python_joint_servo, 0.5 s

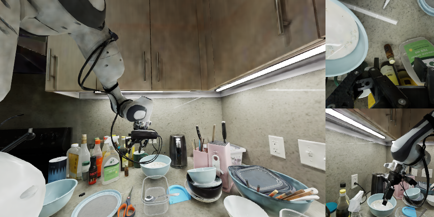R joints 23 2 -2 -130 32 142 -61, 513 251 188, 7 37 -92, -86 49 14, 58. Camera 55 -248 403, 85 52 8, 53 -85 -3
arm.servo_j([0.404, 0.040, -0.039, -2.275, 0.559, 2.471, -1.065])
arm.gripper.move(0.058)

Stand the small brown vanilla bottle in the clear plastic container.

arm.servo_j([0.391, 0.242, 0.006, -2.076, 0.650, 2.389, -1.549])
arm.gripper.move(0.047)
